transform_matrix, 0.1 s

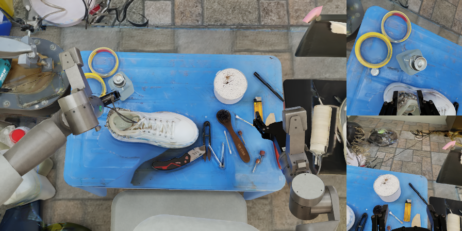R 373 -232 209, 83 12 -55, 15 -99 0, 70. L 432 194 147, 40 -13 -91, 32 -90 28, 34. Camera 104 20 1281, 24 0 -97, 0 -100 0
right matrix: 0.542 0.147 0.828 0.373 0.084 -0.989 0.120 -0.232 0.836 0.005 -0.548 0.209; gripper: 0.070
left matrix: 0.857 0.323 0.402 0.432 0.404 -0.905 -0.134 0.194 0.320 0.277 -0.906 0.147; gripper: 0.034

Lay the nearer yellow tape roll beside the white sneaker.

left matrix: 0.894 0.090 0.439 0.438 0.176 -0.971 -0.160 0.213 0.412 0.220 -0.884 0.134
